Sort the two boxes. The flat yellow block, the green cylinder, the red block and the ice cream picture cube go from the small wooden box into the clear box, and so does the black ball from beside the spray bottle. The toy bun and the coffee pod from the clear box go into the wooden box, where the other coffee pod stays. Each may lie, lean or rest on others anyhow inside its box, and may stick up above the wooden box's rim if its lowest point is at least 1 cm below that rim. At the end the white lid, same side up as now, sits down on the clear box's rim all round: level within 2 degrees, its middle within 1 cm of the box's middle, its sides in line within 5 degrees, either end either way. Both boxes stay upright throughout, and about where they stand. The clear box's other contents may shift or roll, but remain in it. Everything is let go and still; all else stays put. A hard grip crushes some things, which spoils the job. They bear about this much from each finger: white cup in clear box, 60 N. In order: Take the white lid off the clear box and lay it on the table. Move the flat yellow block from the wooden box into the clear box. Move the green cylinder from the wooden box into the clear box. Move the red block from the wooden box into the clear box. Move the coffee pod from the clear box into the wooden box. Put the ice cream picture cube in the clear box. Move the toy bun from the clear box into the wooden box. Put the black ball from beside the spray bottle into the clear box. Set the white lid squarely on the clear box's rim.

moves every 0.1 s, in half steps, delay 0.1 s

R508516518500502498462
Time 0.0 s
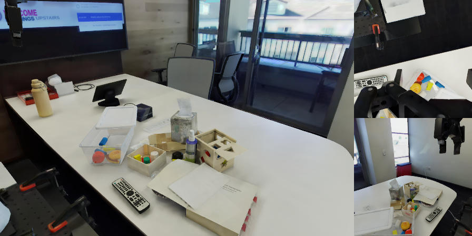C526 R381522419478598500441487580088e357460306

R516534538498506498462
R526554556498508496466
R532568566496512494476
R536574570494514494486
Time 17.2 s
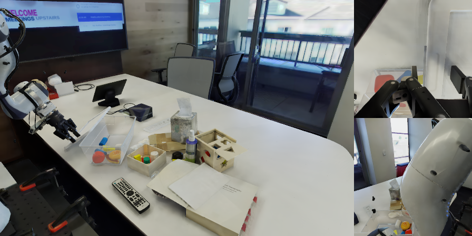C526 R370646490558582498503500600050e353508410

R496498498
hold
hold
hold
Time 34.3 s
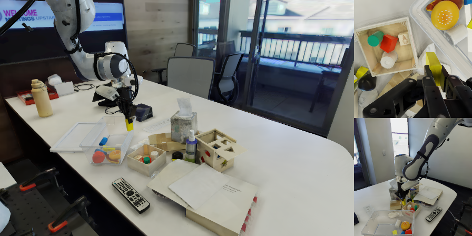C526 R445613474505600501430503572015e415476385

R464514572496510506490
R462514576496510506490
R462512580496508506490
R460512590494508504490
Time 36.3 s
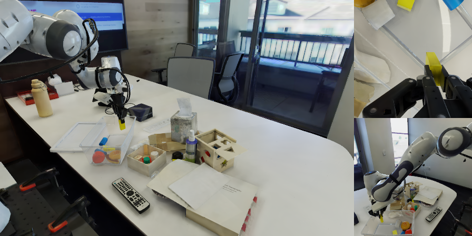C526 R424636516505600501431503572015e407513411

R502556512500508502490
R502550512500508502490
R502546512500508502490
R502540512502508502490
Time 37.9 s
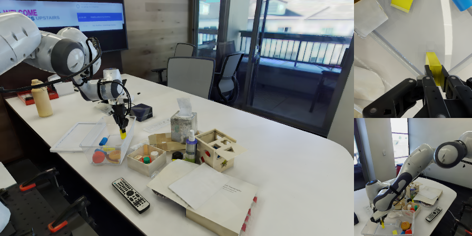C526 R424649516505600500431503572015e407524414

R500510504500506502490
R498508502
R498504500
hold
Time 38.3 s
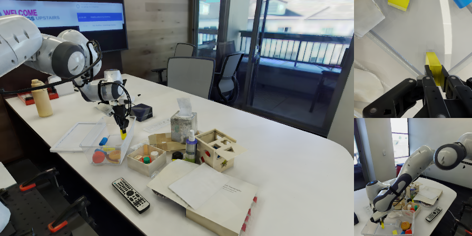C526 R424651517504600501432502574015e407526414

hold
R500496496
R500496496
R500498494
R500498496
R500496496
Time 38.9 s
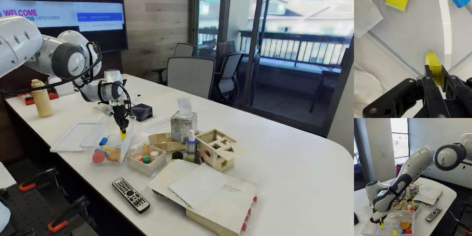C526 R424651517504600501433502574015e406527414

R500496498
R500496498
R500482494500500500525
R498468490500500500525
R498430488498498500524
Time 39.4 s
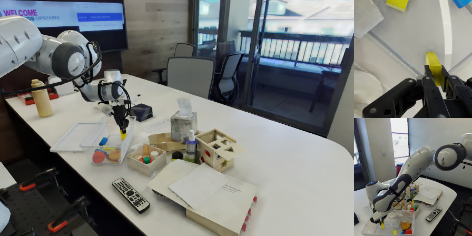C526 R424651517504600500433502574020e406526414

R496398484498496500514
R504374468496494500505
R510362454496490502500
R526394426496488502500
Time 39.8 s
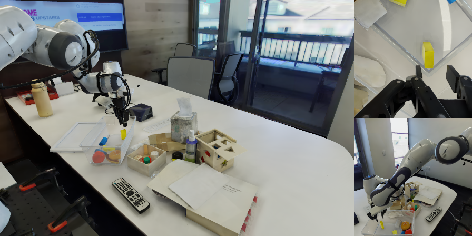C526 R425638519505600501433503574039e406518413

R538428404496486504500
R540462394496486504500
R538486390498486506500
R536496396500486506500
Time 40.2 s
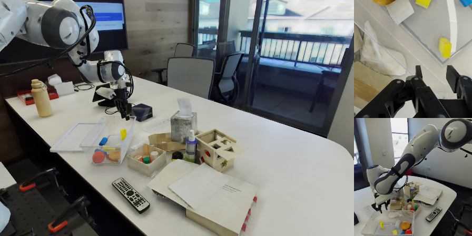C526 R432627509506600498431506572039e409504408

R534500398502486504500
R520496422504488504500
R520494424504486502500
R524492420504486502500
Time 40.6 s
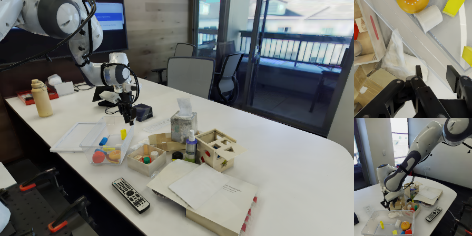C526 R439628497505600496430506571039e414498403

R532492412504484502500
R526492428506486502500
R530492424506486500500
R530492420506486500500
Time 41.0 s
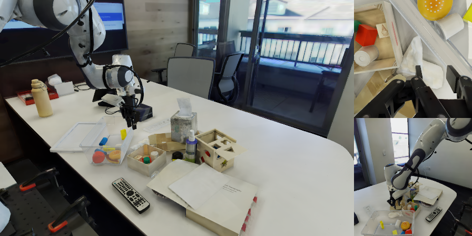C526 R444629488504600496428506569039e416493399

R534492412506484500500
R524490430506484500500
R526490428506484500500
R528490424504484498500
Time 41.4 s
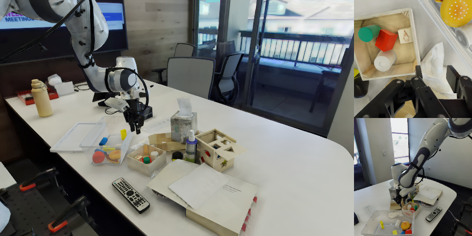C526 R450629478503600496427505568039e419489394

R534492416504484498500
R524492432506484498500
R528494430506484498500
R530494426506484498500
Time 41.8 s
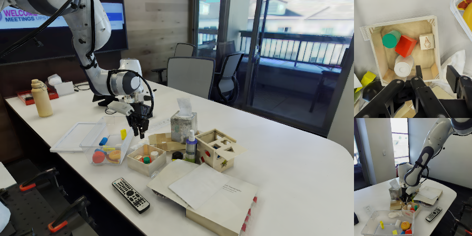C526 R457630467503600495425506566039e422486390

R534496422506484498500
R526494436506484498500
R520506446506484498500
R512514458506484498500
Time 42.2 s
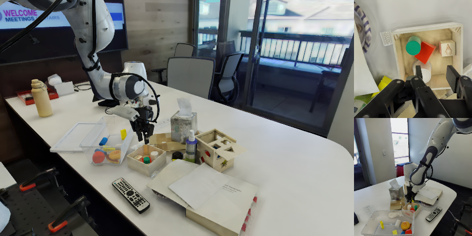C526 R463631457503600495424506565039e425484386

R506520466506484498500
R504522472506484498500
R502520480506484498500
R498522488506486500500
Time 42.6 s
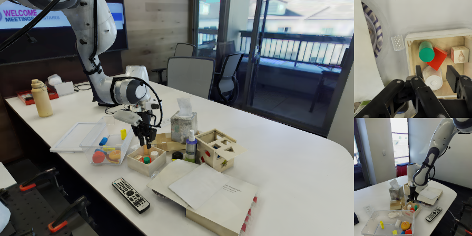C526 R466633452504600495423507563039e426484384

R494524496506486500500
R492526500508486500500
R492528502508486500500
R492528500508488500500
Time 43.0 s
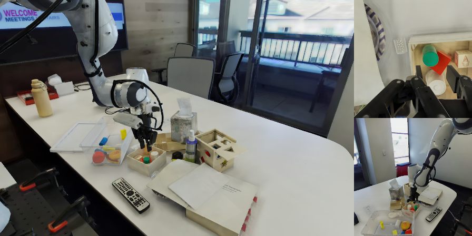C526 R466635450504600494422507562039e427485384

R494526502506488500500
R494520504506488498500
R496514506508488498500
R496510508508488498500
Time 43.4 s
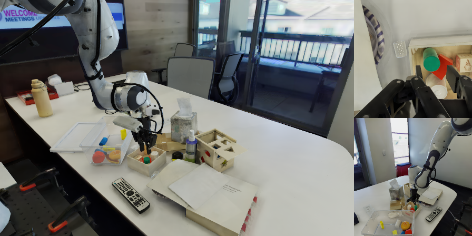C526 R466638449504600494421506562039e427486385

R496508508508490498500
R494506508506490498500
R494506508506490498500
R492506504506490500500
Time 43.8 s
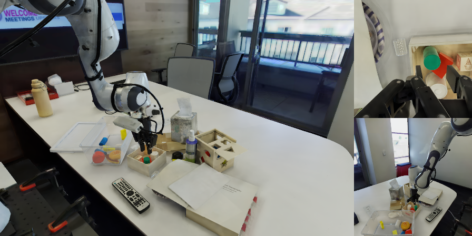C526 R466638450505600495421506560039e428486385

R492506502504494500500
R494502500
hold
hold
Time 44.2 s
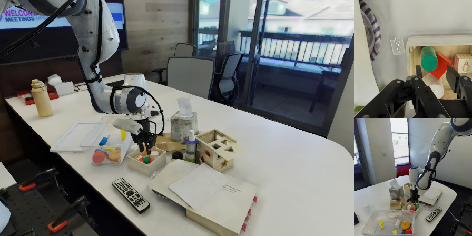C526 R465639450505600497419506558039e428487385

hold
hold
hold
hold
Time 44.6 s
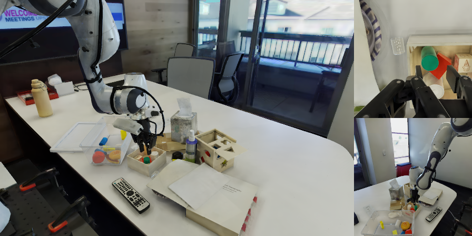C526 R466639450505600498419505558039e428487385

hold
hold
hold
hold
R502506498500498500511
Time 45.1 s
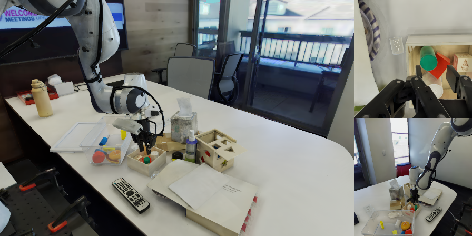C526 R465639450505600498419505558039e428487385

R502516500498498500511
R502524500498496500508
R502532500
R504538500
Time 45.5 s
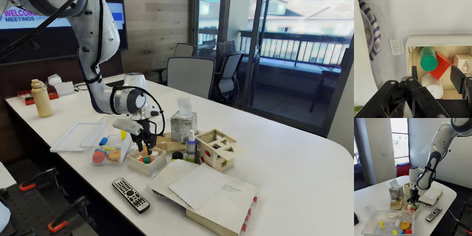C526 R465640450505600498418505557050e429487385

R506542504
R510534508
R514534510
R516532510
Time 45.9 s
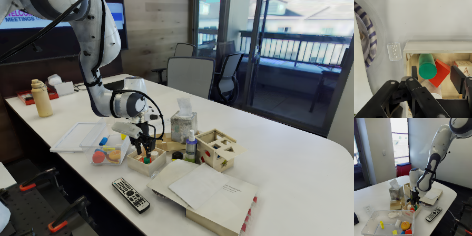C526 R464643449504600497418505557050e429489386

R516532510
R516532508
R514534508
R514534508
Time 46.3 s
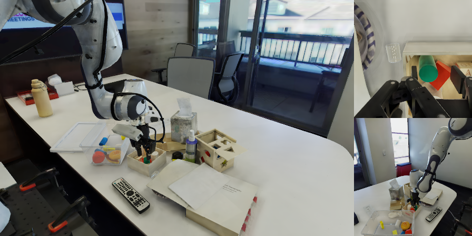C526 R464645449503600497418504557050e430491387

R514528508
R514522510
R514518510
R514514510
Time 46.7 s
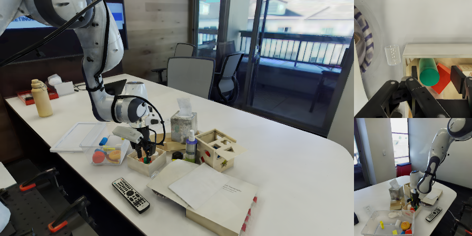C526 R464648449503600497418504557050e431493387

R514514510
R512514508
R510514508
R506512506
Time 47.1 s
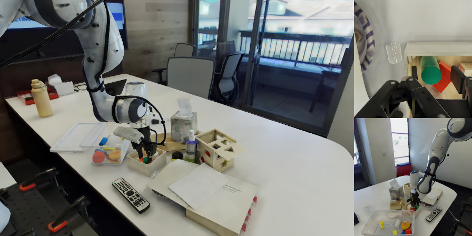C526 R465648449504600497417505556050e431493388

R502508504
R502502502
hold
R500496498
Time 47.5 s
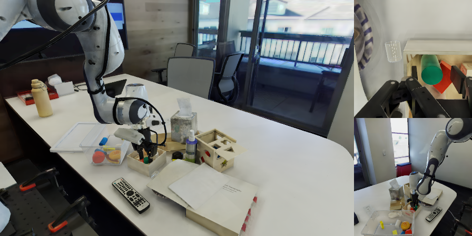C526 R465650450505600497417506555050e431495389

R500496498
R498496498
R498496498
R498496498
R498496498
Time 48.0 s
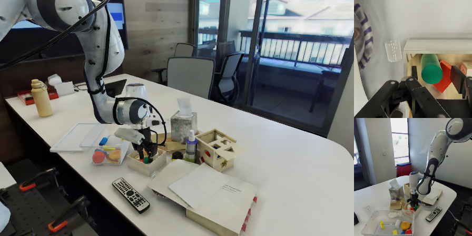C526 R466650450505600497417506556050e431495389

R498496498
R498496498
R498496498500500500460
R498496498500500500460
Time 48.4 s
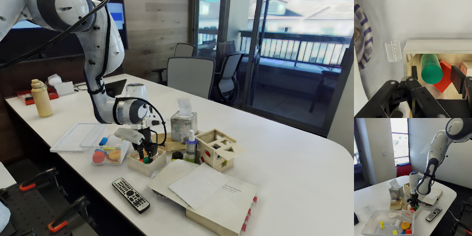C526 R466650450505600497418506556048e431495389

R498496498500500500460
R498496498500500500464
R498496498500500500472
R498496498500500500472
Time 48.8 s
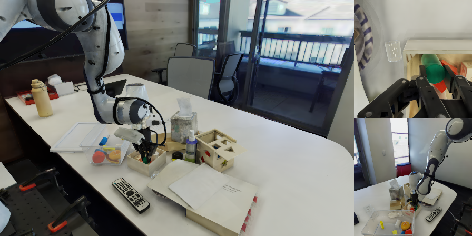C526 R466650450505600497418506556029e431495389

R498496498500500500472
R498498498
R498498496
R498498496
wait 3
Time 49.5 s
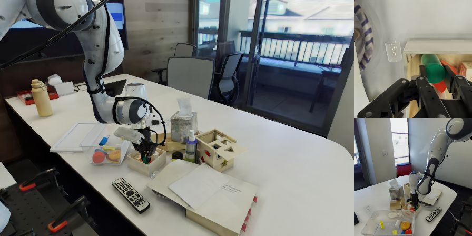C526 R465650450505600497418506556029e430494389

R502478492
R502458486
R502418486500504500490
R500384486500506502490
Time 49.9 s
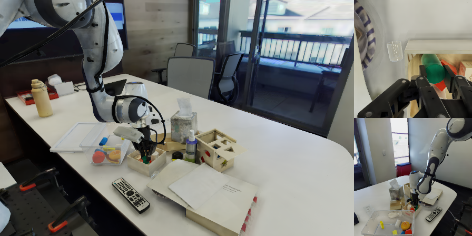C526 R466647449506600498418506557029e429492388

R492358492500510504490
R482342498498514506490
R458350522498514506490
R440364544498516506490
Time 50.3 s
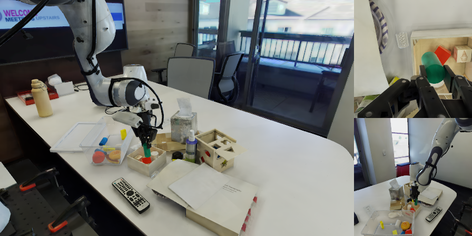C526 R467628451507600499421506561029e425480381

R426408560498514506490
R420446566498514506490
R422476570496512506490
R442496554496510508490
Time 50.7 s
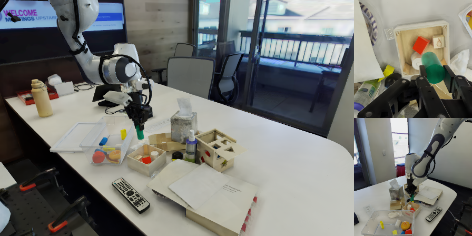C526 R458613459507600500425506566029e417472378

R448502560496508508490
R450506568498510506490
R444510580498510506490
R452514570496508506490
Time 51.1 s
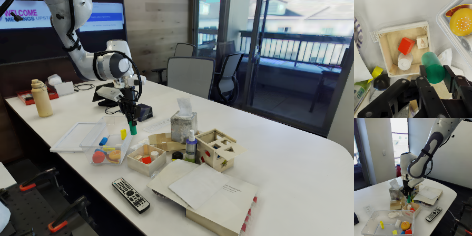C526 R450611466507600499428505569029e413472381

R448516574496508508490
R448518578496508508490
R442518586498510508490
R454518572496508508490
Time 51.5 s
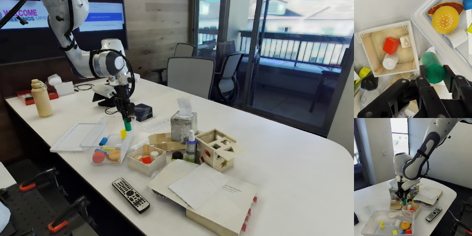C526 R442611474507600499430505571029e411474385

R448518574496508508490
R446518578496508506490
R438518586496510506490
R450518572496508506490
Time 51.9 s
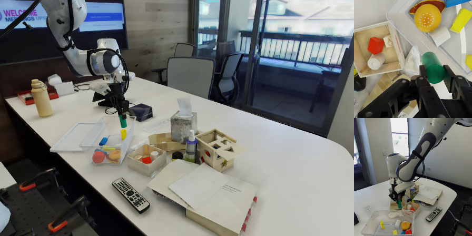C526 R436611482506600499432505573029e409476389

R448520574496508508490
R448522576496510508490
R442522584496510508490
R452520570496508506490
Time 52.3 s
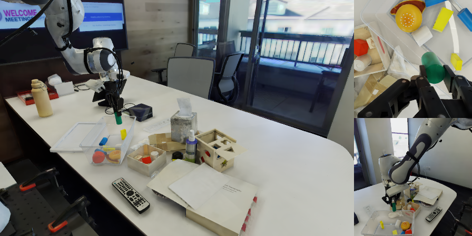C526 R427611492506600500435504575029e407480394

R448526574496508506490
R446530578496510506490
R440532584496510506490
R452532572496508506490
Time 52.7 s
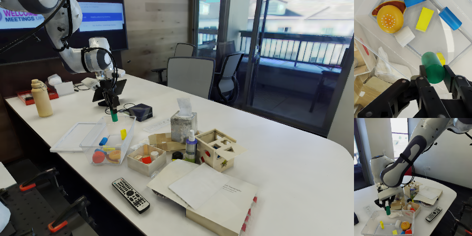C526 R419612500506600500437503578029e404485399

R454546570496510506490
R456562568496512506490
R462564562496512506490
R466582556496512506490
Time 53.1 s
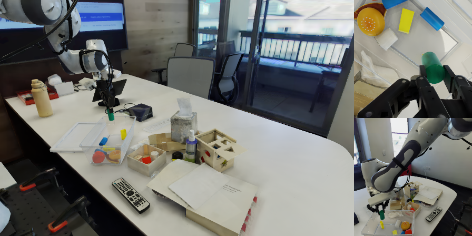C526 R413616509505600500440503580029e401492405

R470596550496512506490
R480580540494508506490
R486588532496508506490
R490592526496510504490
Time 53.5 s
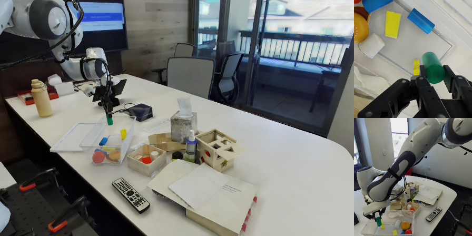C526 R409625513504600500444503582029e400501410

R492578520496508504490
R492578518498508504490
R490574518500506504490
R492566518500506504490
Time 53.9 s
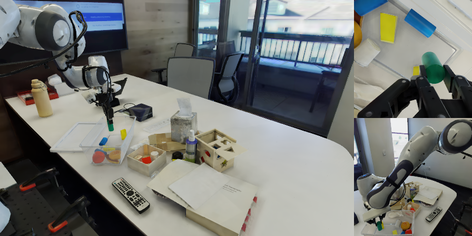C526 R409635514504600498446504584029e399508412

R492562518502504504490
R492556518
R492552518
R494544518
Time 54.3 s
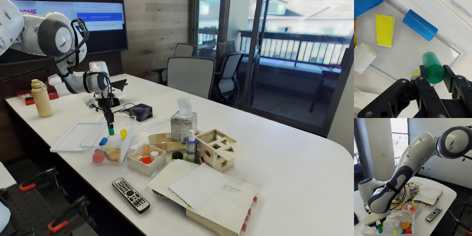C526 R408641513504600498447504585029e399513414

R494542516
R492540516
R492540514
R492542512
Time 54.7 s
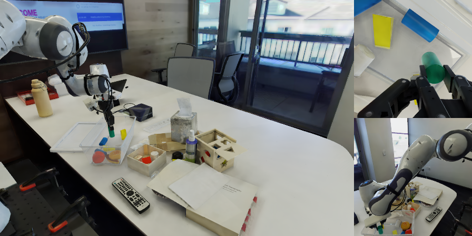C526 R408644514504600498447504585029e399515414

R492538512
R494534514
R494528514
R494524516
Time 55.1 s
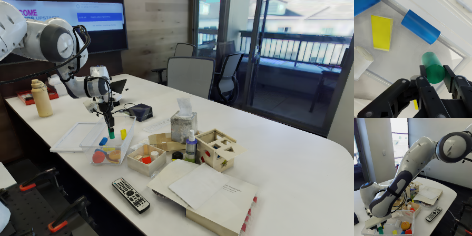C526 R408646513504600498447504585029e399516415

R492522514
R492522514
R494522512
R496514512
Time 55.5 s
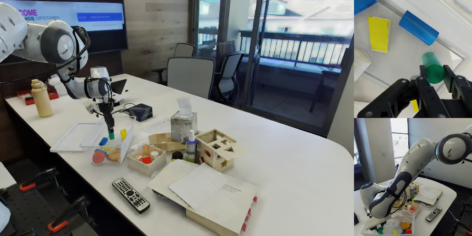C526 R408647514503600498448503585029e399518415

R500506510
R502500506
R504496502
R502494498
